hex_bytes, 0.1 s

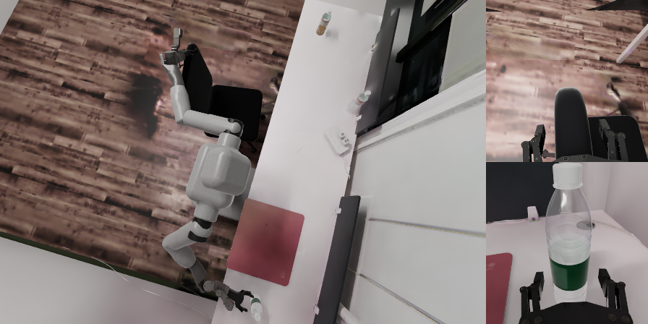R 33 1380 -563, 87 15 -46, -47 -1 -88, 71. L -327 1253 917, 21 67 71, 98 -17 -12, 72. Camera 1486, 0 99 17, 100 0 0

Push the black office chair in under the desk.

8407F9767800800800000802805808800800800905
